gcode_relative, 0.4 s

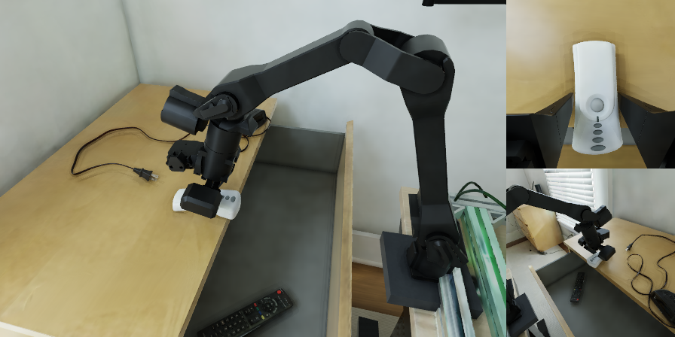R 416 -36 21, 27 0 -96, 1 -100 0, 51. Camera 232 409 472, 16 -77 -62, -98 -20 0

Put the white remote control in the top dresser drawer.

G91 G1 X-41.0 Y-6.7 Z50.9 A0.0 B0.0 C0.0 S10.4
